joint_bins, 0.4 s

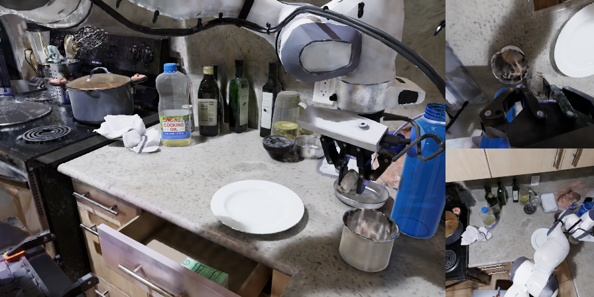R joints -24 41 -22 -78 23 121 -46, 593 -480 300, 16 -2 -99, 12 99 0, 34. Camera 14 -646 624, 69 59 -42, 65 -76 0

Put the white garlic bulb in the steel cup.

118 143 129 151 130 121 128 0
